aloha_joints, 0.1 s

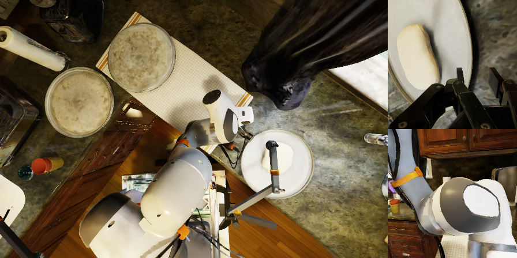R joints -29 6 -6 -138 -55 128 43, 307 -377 53, -40 -52 -75, 44 61 -66, 33. Camera 331 -191 900, 0 7 -100, 6 -100 -7
[-0.511, 0.108, -0.104, -2.406, -0.958, 2.232, 0.742, 0.40]

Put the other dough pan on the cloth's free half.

[-0.509, 0.118, -0.107, -2.399, -0.961, 2.240, 0.755, 0.41]
